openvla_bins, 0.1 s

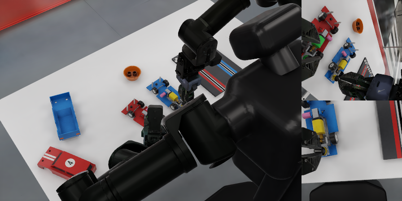R 133 2 1424, -3 60 80, 53 69 -50, 7. L 24 68 1325, 6 -36 93, 100 4 -5, 29. Camera 1170, -1 -62 -78

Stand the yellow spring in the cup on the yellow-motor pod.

128 129 127 127 125 125 61 128 128 128 128 128 128 80
